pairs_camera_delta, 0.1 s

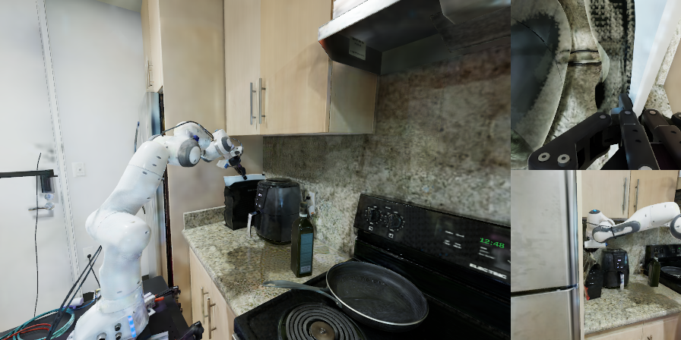R -68 51 1358, 46 81 36, -45 -13 88, 5. Camera 558, 0 -99 -14

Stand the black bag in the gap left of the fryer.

position x=-4 y=+7 z=-1 rotation rx=-0.9 ry=-0.2 rz=+0.9 grip=-5
